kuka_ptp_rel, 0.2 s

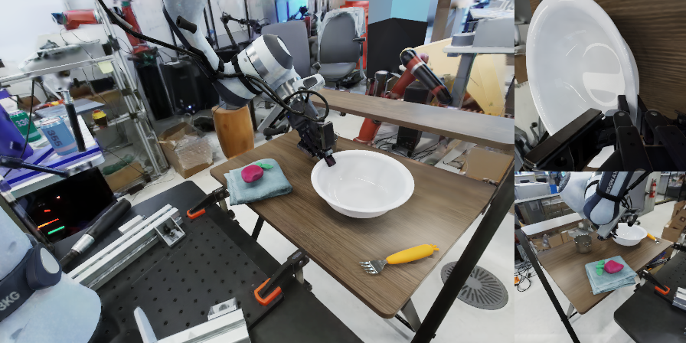R joints 36 46 -22 -103 -30 128 43, 596 32 80, -1 -65 -76, 4 76 -65, 10. Camera 180 -333 420, 42 73 -53, 81 -57 -15

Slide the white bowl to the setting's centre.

PTP_REL {A1 0.40, A2 -0.19, A3 0.33, A4 -0.52, A5 1.11, A6 -1.17, A7 1.81}
GRIP(0.2)
